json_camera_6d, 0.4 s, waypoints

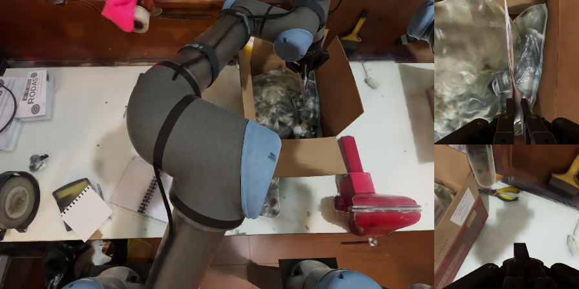R 562 -320 746, -25 -6 97, 90 -39 21, 0. L 296 -238 814, 25 38 89, 97 -12 -22, 9. Camera 890, 2 -44 -90
{"right": {"position": [0.562, -0.320, 0.746], "rotation": [-0.367, -0.918, -0.151, 0.896, -0.393, 0.208], "gripper": 0.000}, "left": {"position": [0.296, -0.238, 0.814], "rotation": [-0.029, -0.917, 0.397, 0.969, -0.124, -0.216], "gripper": 0.009}}

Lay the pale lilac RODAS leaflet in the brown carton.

{"right": {"position": [0.562, -0.320, 0.746], "rotation": [-0.368, -0.917, -0.152, 0.896, -0.394, 0.208], "gripper": 0.000}, "left": {"position": [0.240, -0.211, 0.867], "rotation": [-0.031, -0.919, 0.392, 0.984, -0.097, -0.150], "gripper": 0.000}}
